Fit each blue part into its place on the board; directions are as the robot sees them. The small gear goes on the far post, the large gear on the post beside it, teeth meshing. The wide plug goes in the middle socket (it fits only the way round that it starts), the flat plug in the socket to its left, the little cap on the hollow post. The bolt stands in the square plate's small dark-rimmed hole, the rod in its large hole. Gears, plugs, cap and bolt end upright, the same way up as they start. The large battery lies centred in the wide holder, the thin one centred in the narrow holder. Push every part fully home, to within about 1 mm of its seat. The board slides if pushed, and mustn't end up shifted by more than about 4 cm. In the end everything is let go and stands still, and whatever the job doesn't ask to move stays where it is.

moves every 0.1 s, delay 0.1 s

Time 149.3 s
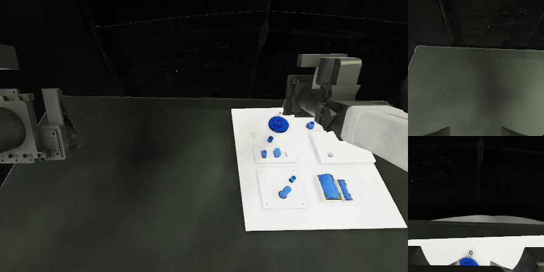C556 R567612351505556583600499495044 L436577301502567575600498499073

R531512495499506501486
R525510498500504501495
R521512499500503501506
R514511500
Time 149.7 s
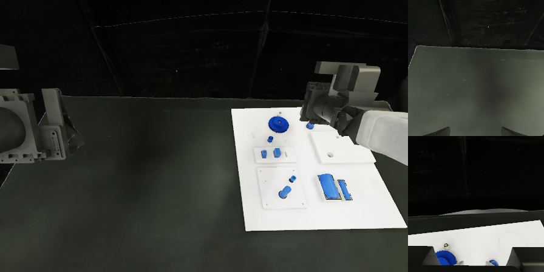C556 R577616348511559580599499487031 L436577301502567575600498499073

R511511499500502501500
R508508499500501501500
R508507500500501501500
R510507499
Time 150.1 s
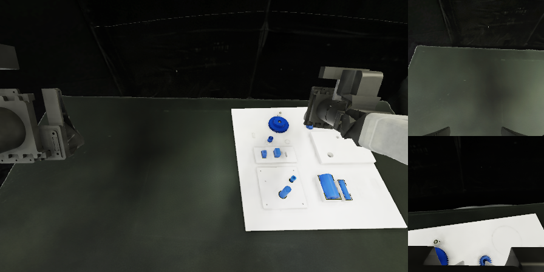C556 R581620346512561578599499485030 L436577301502567575600498499073

R510508499499502501500
R509508498
R508508498499501501500
R507508498
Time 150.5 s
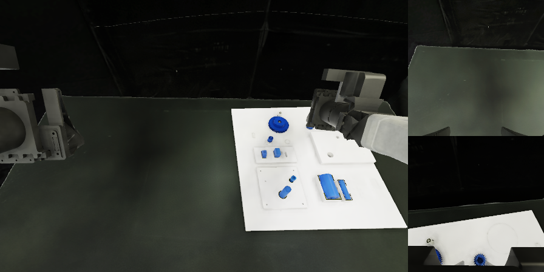C556 R583622346513562577599499484030 L436577301502567575600498499073

R506506498
R504506499
R502505499
R501504500
